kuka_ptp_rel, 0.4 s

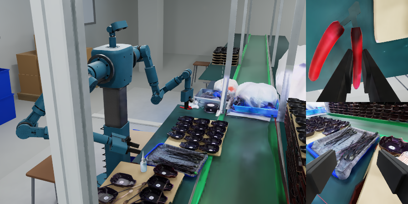R joints 59 -60 65 120 -21 -12 -148, 304 -350 135, 81 45 -37, 48 -88 0, 57. L joints -103 -83 87 -117 -8 131 13, 371 532 66, -1 -1 -100, -24 -97 1, 11. Camera 850 -1618 913, -32 88 -34, 94 34 0

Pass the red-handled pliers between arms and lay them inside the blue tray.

R: PTP_REL {A1 22.83, A2 -1.70, A3 -22.08, A4 2.42, A5 0.01, A6 -23.78, A7 4.76}
R: GRIP(57.9)
L: PTP_REL {A1 -4.20, A2 -10.91, A3 7.16, A4 -0.04, A5 11.68, A6 4.45, A7 -13.24}
L: GRIP(0.0)
